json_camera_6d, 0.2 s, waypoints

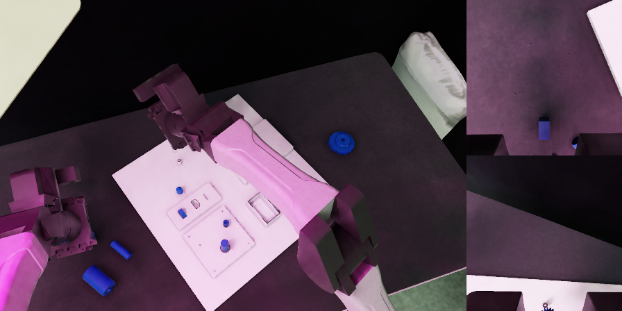R -128 -44 773, -49 -15 86, 75 -59 32, 13. L -295 182 704, -10 15 98, 96 -24 13, 17. Camera 757, 0 -47 -88
{"right": {"position": [-0.128, -0.044, 0.773], "rotation": [-0.454, -0.797, -0.399, 0.745, -0.585, 0.320], "gripper": 0.013}, "left": {"position": [-0.295, 0.182, 0.704], "rotation": [-0.256, -0.959, 0.120, 0.962, -0.241, 0.131], "gripper": 0.017}}

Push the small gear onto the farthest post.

{"right": {"position": [-0.130, -0.038, 0.783], "rotation": [-0.468, -0.793, -0.389, 0.739, -0.593, 0.319], "gripper": 0.000}, "left": {"position": [-0.295, 0.182, 0.704], "rotation": [-0.256, -0.959, 0.120, 0.962, -0.241, 0.131], "gripper": 0.017}}
